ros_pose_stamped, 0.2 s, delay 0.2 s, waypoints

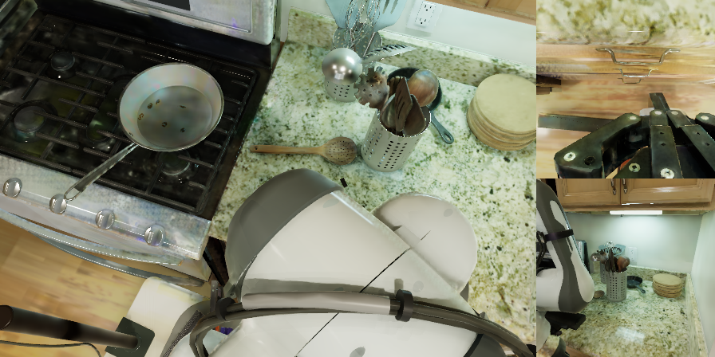R 232 -129 -4, 38 3 -92, 8 -100 0, 0. Camera 43 -2 964, 39 16 -91, 39 -92 0
pose: {position: {x: 0.2317, y: -0.1292, z: -0.0044}, orientation: {x: -0.980, y: -0.042, z: -0.196, w: 0.008}}
gripper: {position: 0.0000}

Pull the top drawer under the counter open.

pose: {position: {x: 0.2339, y: -0.1250, z: -0.0094}, orientation: {x: -0.979, y: -0.039, z: -0.199, w: 0.007}}
